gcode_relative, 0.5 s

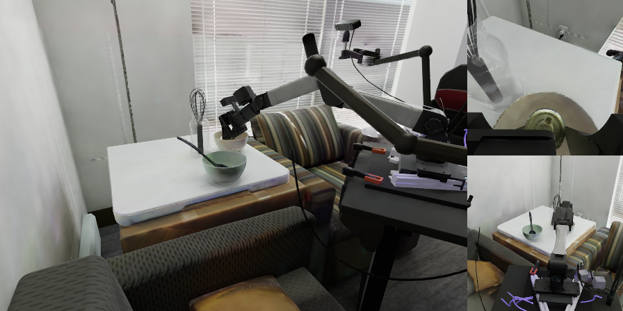R 694 -34 51, 80 -4 -60, -5 -100 1, 62. Camera 136 860 407, 47 -79 -38, -86 -51 -1

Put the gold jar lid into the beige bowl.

G91 G1 X0.5 Y0.5 Z0.9 A0.3 B0.1 C0.2 S74.0
